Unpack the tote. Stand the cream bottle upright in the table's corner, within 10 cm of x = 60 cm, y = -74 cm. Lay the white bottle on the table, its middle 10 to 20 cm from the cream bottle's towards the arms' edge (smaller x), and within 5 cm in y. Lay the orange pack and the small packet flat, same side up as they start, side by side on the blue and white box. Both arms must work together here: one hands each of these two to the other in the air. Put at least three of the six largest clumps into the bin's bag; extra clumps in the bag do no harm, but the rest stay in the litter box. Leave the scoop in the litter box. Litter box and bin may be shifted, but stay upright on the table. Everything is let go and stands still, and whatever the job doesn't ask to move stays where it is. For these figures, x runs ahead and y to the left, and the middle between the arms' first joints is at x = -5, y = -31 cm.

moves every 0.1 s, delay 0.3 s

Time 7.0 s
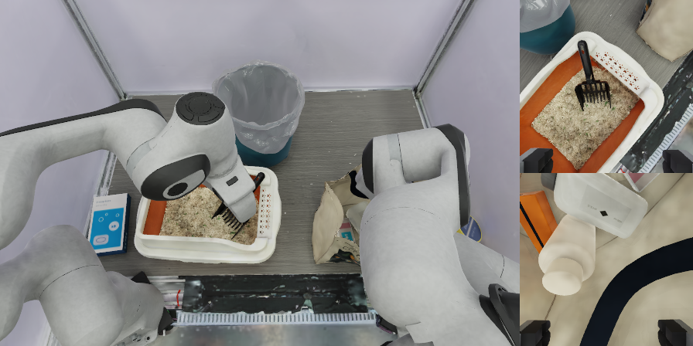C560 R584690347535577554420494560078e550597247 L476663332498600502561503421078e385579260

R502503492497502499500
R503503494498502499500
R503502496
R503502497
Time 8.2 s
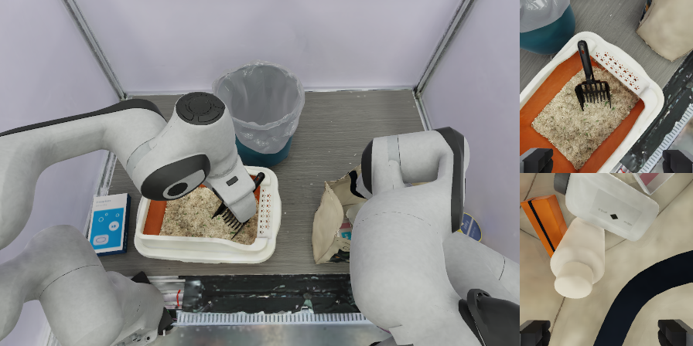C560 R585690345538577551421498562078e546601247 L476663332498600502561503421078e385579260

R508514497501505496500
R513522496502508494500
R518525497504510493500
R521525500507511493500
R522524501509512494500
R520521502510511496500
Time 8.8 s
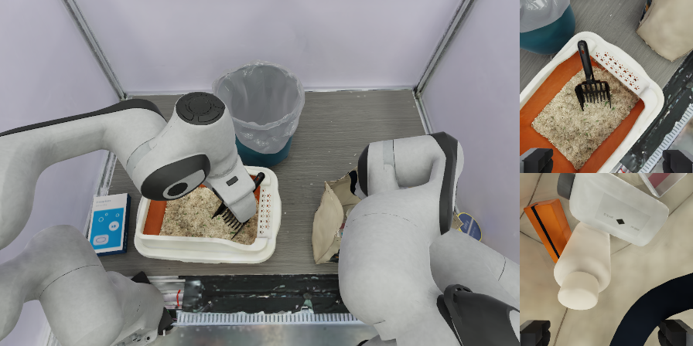C560 R586695343542577548423501564078e543603248 L476663332498600502561503421078e385579260

R518519503510509497500e483517511
R515515503509507498500e488511510
R512513503508506500500
R507508504505504500500
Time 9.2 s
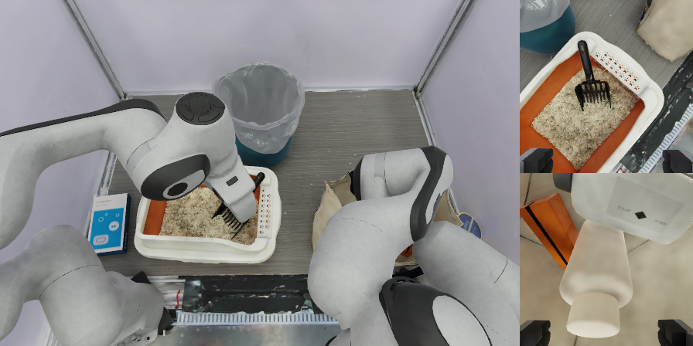C560 R591703343551571548431502572078e535610251 L476663332498600502561503421078e385579260

R504503504504502501500
R502501504503501501494
R500500504503501501494
R500500503502501501489
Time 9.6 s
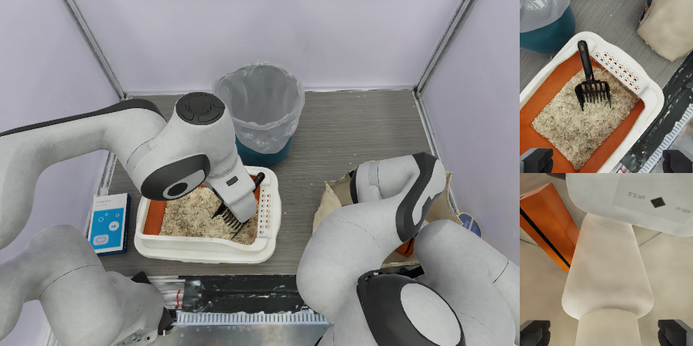C560 R595707343555568548434499576078e532613253 L476663332498600502561503421078e385579260

R500500503502501501489
R500500503502500501494
R499500502501500500489
R499500501500500500489
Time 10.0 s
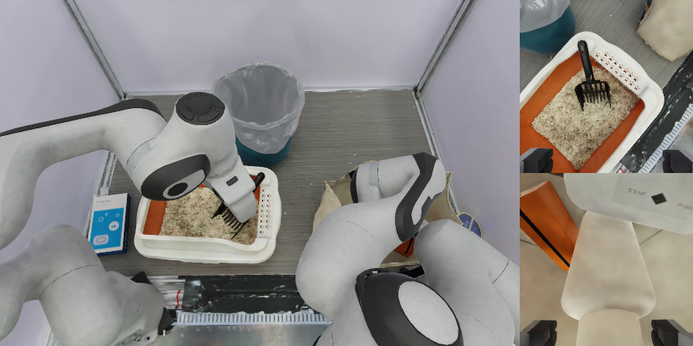C560 R595707343555567549435498576060e532614253 L476663332498600502561503421078e385579260

R499500501499499500489
R499500501499499500489
R499500500499500500489
R499500500499500500489
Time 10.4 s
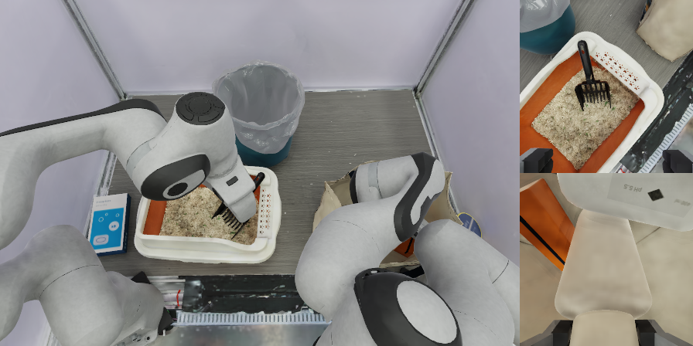C560 R595707343555567550436497576043e532614253 L476663332498600502561503421078e385579260

R499500500499500500494
R500500500500500501494
R500500499500500501494
R500500499500500501504
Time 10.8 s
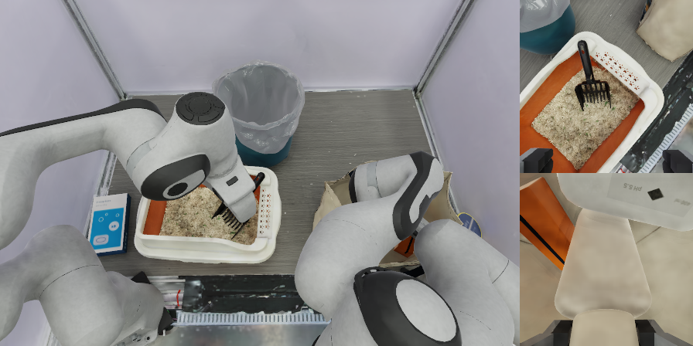C560 R595707344555567550435497576041e532614254 L476663332498600502561503421078e385579260

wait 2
R499493500501500500500
R499486501502500499500
R499477501502499497500
R498470501501499495500
R497466500499497493500
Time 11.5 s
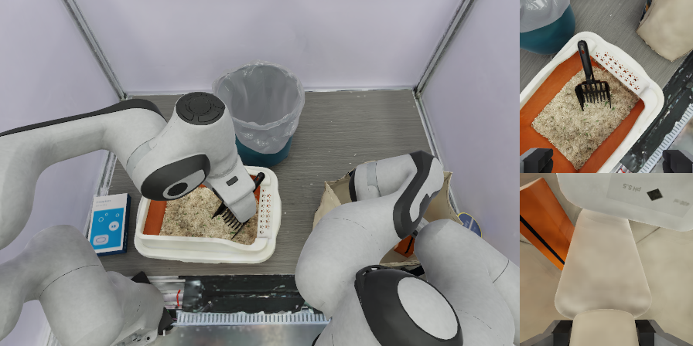C560 R595707344555567550435497576041e532613254 L476663332498600502561503421078e385579260

R497464500497496492500
R496465498493495493500e508502482
R495467496490494496500
R492472493486493502500
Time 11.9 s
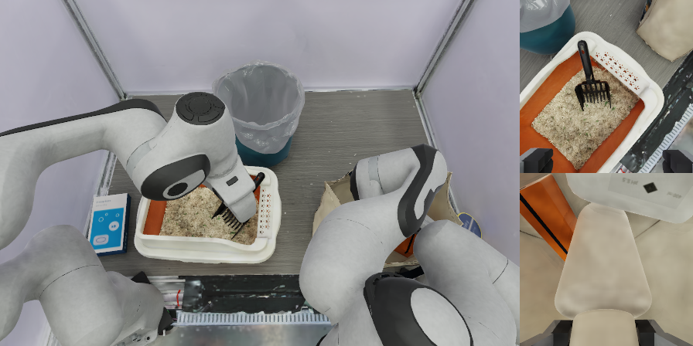C560 R595701344556567548435499576041e533612252 L476663332498600502561503421078e385579260

R488479490482492508500
R484486487481490514500e539451508
R481491486481489518500e546448509
R479493488485488519500
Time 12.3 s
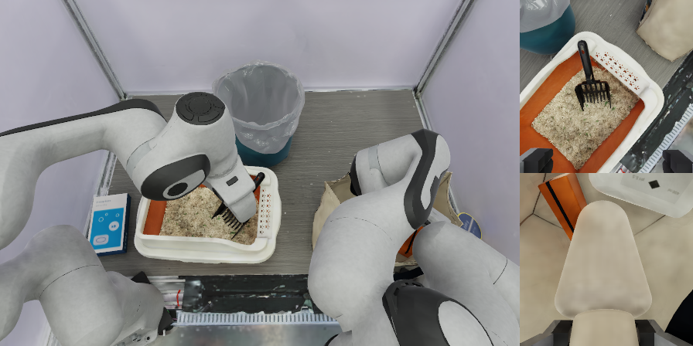C560 R595693343556570545432508573041e537608251 L476663332498600502561503421078e385579260

R478494488488487519500
R476494489491487519500
R474492490493486518500
R472489493496485517500e547479488
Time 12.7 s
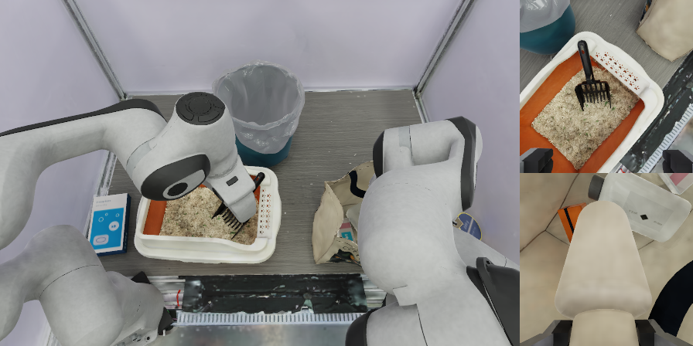C560 R592689340538585536425506566041e550593254 L476663332498600502561503421078e385579260

R471487495498484517500e546484485
R469482498502481516500
R466477500505480517500
R460466502512475516500
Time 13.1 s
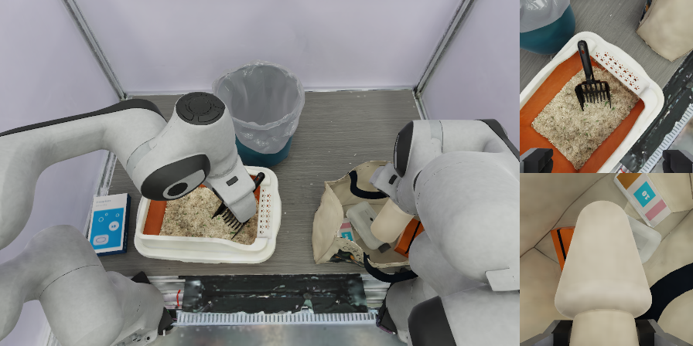C560 R588688339522591535419497559041e563585254 L476663332498600502561503421078e385579260

R456456504518471515500
R455439505527469512500
R455425504535470509500
R459412503540474505500
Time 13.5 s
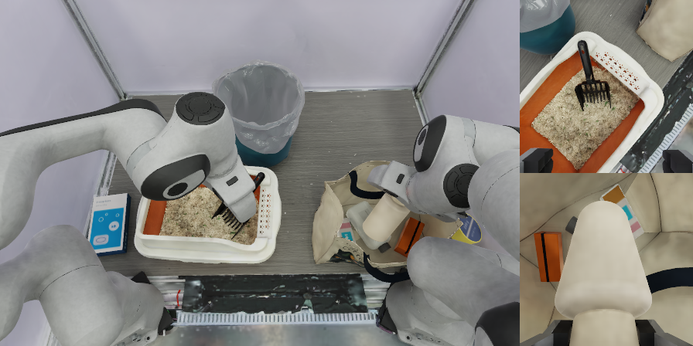C560 R582683339502592540412483543041e578582249 L476663332498600502561503421078e385579260

R462403501544479502500
R467407502541486501500e515576422
R470413505537492501500
R469425515531497501500
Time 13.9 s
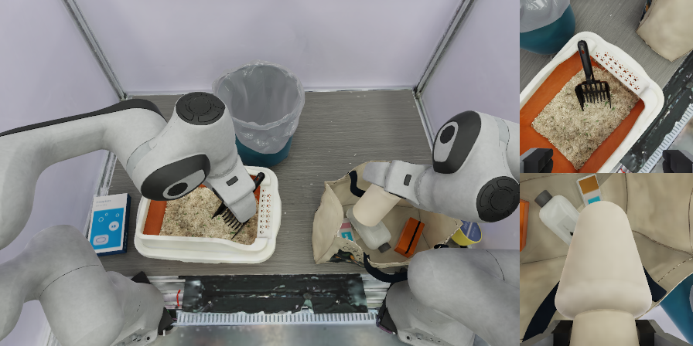C560 R573668342483579559406470514041e592589234 L476663332498600502561503421078e385579260

R466435525526501501500
R465450543516503502500
R464462557507505502500
R470477568496503504500
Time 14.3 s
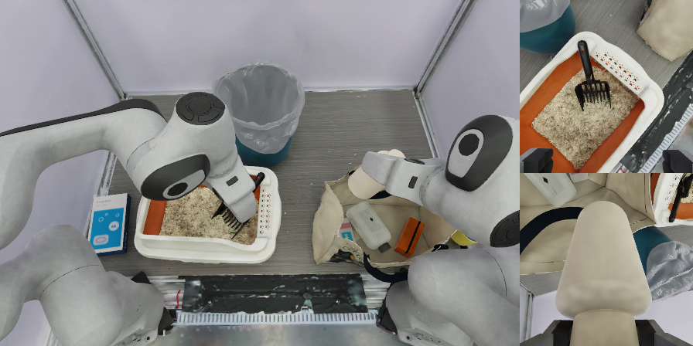C560 R567648346480558579405468499041e594601220 L476663332498600502561503421078e385579260

R474489575488500505500
R481499577484496507500
R486506577483492507500
R494512578484490505500
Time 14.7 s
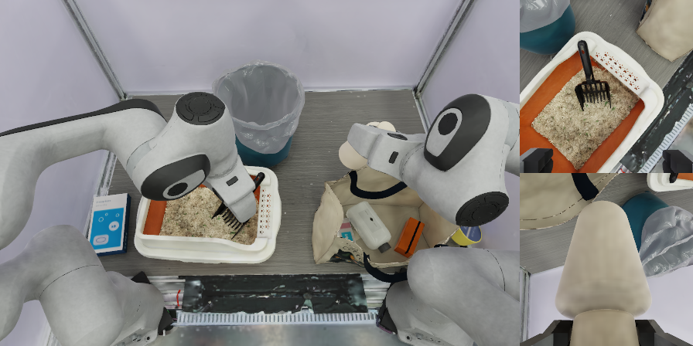C560 R562641359485551585405468503041e587595228 L476663332498600502561503421078e385579260

R499515578486488503500
R507521582490488499500
R512525586493488496500
R520530587496491492500
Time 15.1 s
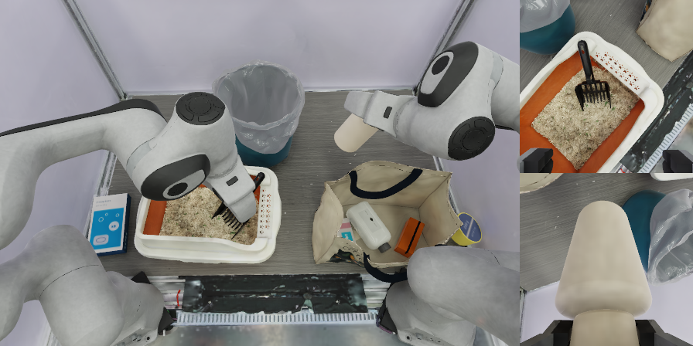C560 R564647379482564575407465508041e590577257 L476663332498600502561503421078e385579260

R525532587497494491500
R528532583497500492500
R530530581497504494500
R531529577497510495500
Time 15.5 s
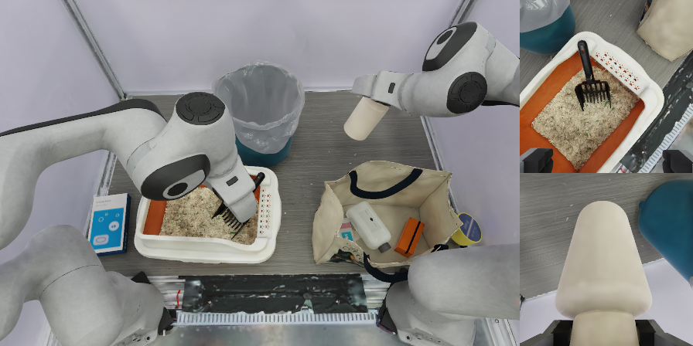C560 R577663404484574566404473508041e597573292 L476663332498600502561503421078e385579260

R531529575498514497500
R530532571501518495500
R530536568503519493500
R524537559505518489500
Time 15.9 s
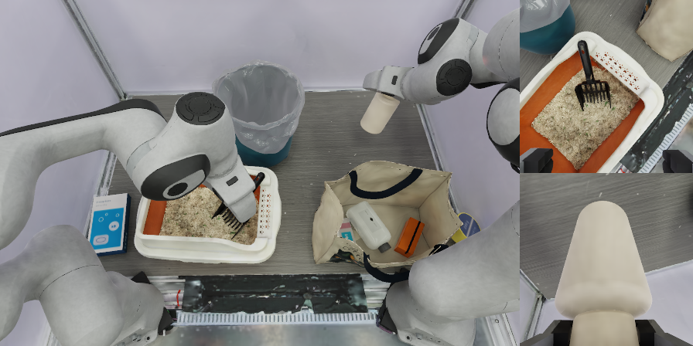C560 R594680423498579561404482521041e595580317 L476663332498600502561503421078e385579260

R517538552507516487500
R504531541509512487500
R494526534509509488500
R485516527509506491500e453533510
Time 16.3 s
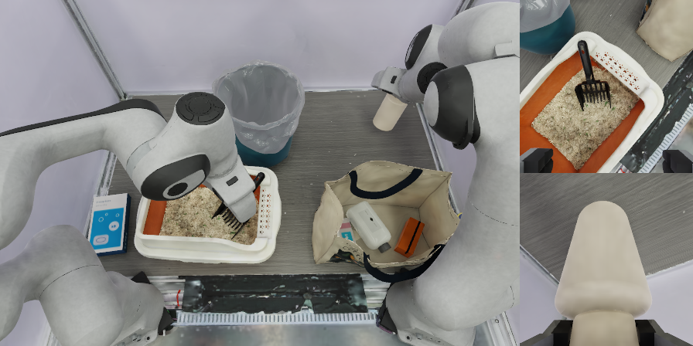C560 R608695435517578560408490539041e585591334 L476663332498600502561503421078e385579260

R483507522509504494500e464524503
R500500500500500500500
R500500500
R498500498
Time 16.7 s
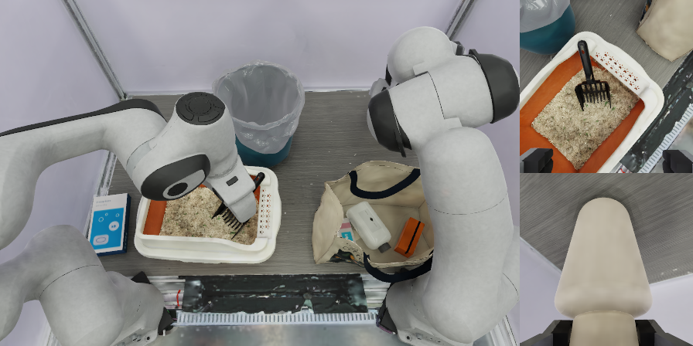C560 R613707441533572561411501546041e571604342 L476663332498600502561503421078e385579260

R494500498
R490500499
R487500499e497498497
R487500499e497498497
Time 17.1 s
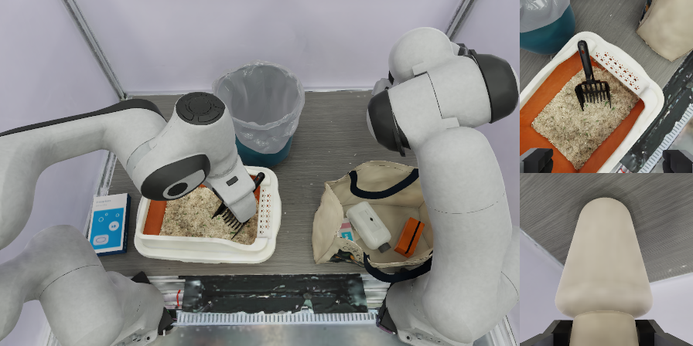C560 R616707441535571561412503547041e571605343 L476663332498600502561503421078e385579260

R487500499
R487500499
R488499499
R488499499
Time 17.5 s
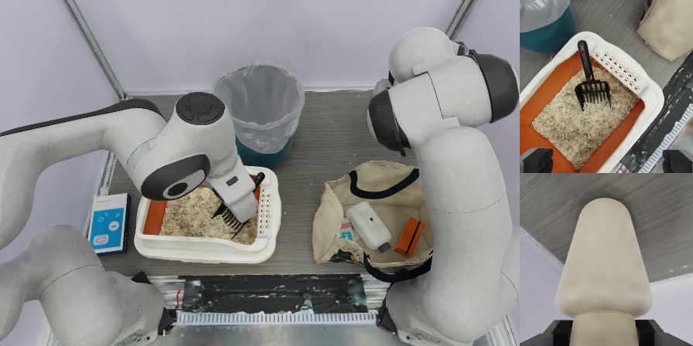C560 R616707441535571561412503547041e571605343 L476663332498600502561503421078e385579260

R488499499
R488499499500500502537
R488499499500500502537
R489498500500500502527
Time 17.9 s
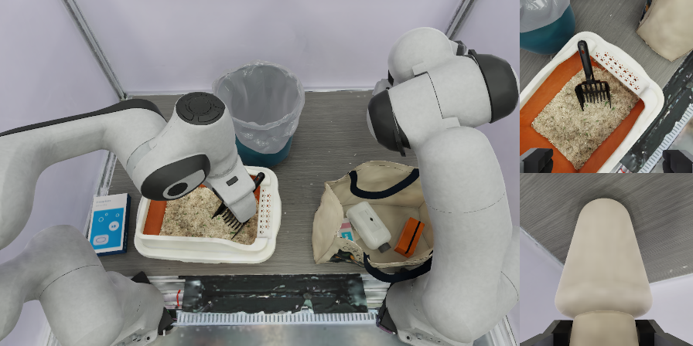C560 R616707441535571561412503546041e571605343 L476663332498600502561503421078e385579260

R491494502501500502506
R494492503
R494492503
R494493502
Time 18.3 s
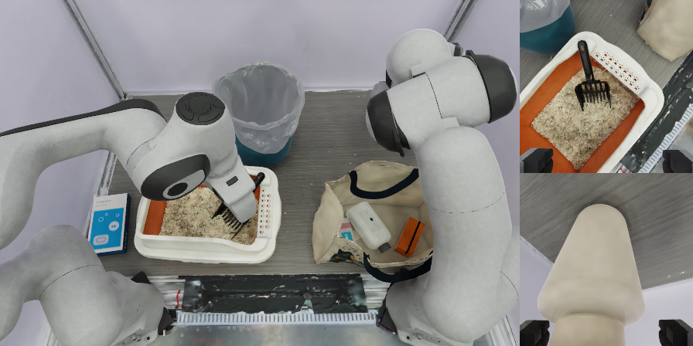C560 R614709440534572561411502546079e570605343 L476663332498600502561503421078e385579260

R497494501
R501496500
R503497500
R503498500
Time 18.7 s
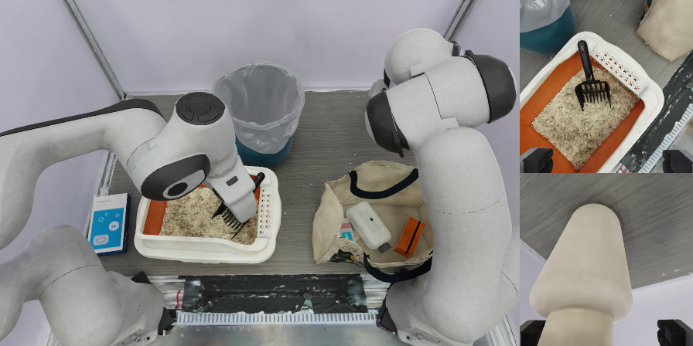C560 R612707441533572562411501546077e570605342 L476663332498600502561503421078e385579260

R503499499
R502500499
hold
hold
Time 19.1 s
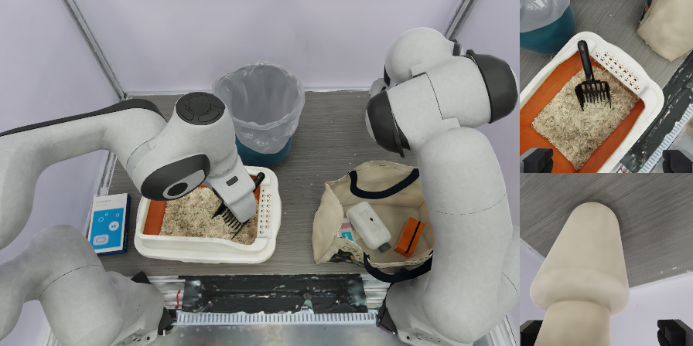C560 R612707441533572562411501547077e570604342 L476663332498600502561503421078e385579260

hold
R500497496501505504500
R500492492503509508500
R500485488506515514500
R498480485508519519500
R497474479509522524500
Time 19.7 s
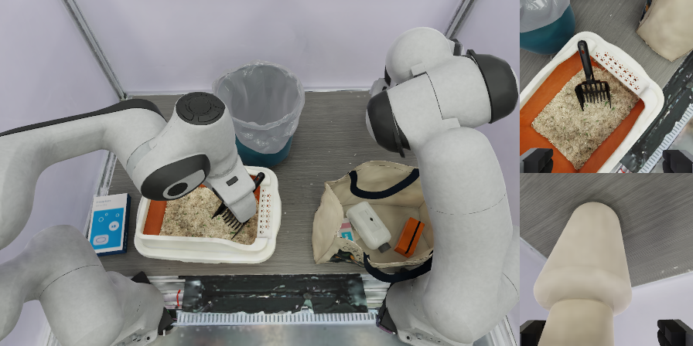C560 R613706440533572561412500548077e570604342 L476663332498600502561503421078e385579260

R497470475509524527500
R497464468510524530500
R498459464511524532500e550448451
R499454456514523534500e564442436
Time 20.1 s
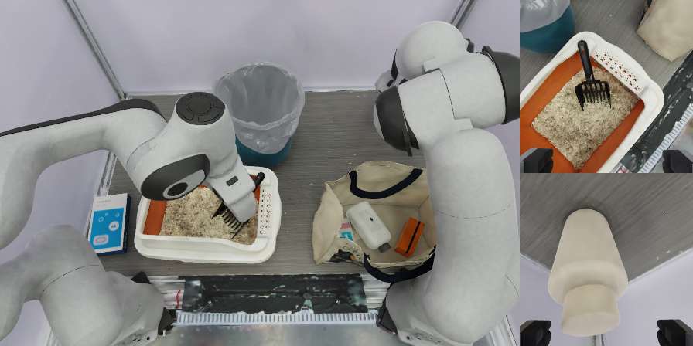C560 R613701437532573560423483562077e573599338 L476663332498600502561503421078e385579260

R502449449516521534500e573442422
R505443442519520532500
R503439439522520530500
R500441437522521526500
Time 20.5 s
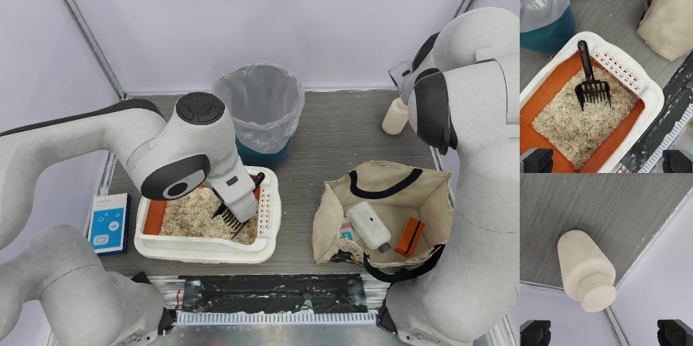C560 R612691429523576560448457574077e583588328 L476663332498600502561503421078e385579260

R497446437520521523500
R496454439516522519500
R499461441513523514500
R501468443509524508500
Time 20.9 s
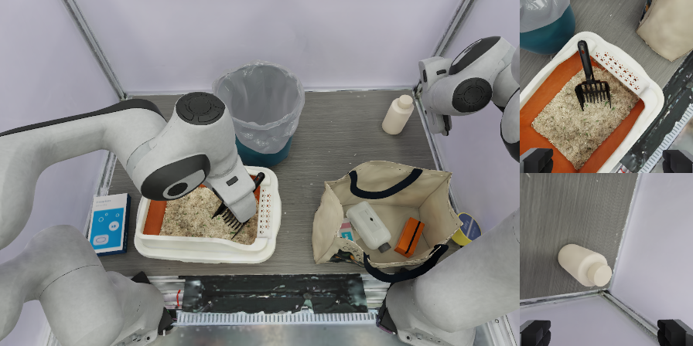C560 R614676414514571569480434572077e600575304 L476663332498600502561503421078e385579260

R502473445506525504500
R502480447502527501500
R503485448499528499500
R502490446495530497500e478525414
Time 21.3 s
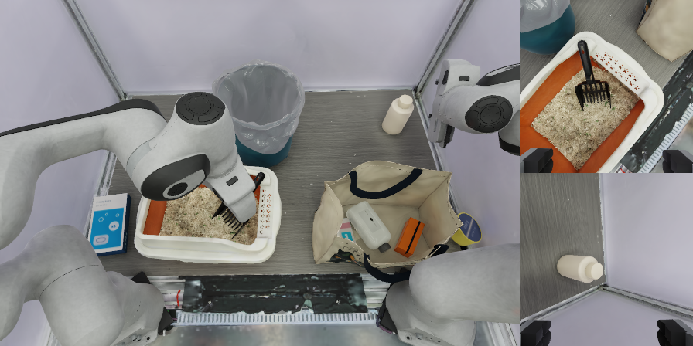C560 R612665400517565574508425565077e605573278 L476663332498600502561503421078e385579260

R500493443493532497500e491531417
R494496439489534498500
R488498436487535499500
R481503435486536501500
